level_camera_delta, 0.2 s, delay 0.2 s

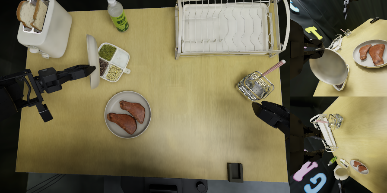R 290 585 44, -44 64 63, -86 -49 -9, 41. L -243 612 176, 79 47 39, -61 65 45, 4. Camera 854, -9 99 12, 100 9 0

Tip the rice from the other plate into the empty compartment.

R500500500500500500501 L463542436496512558496
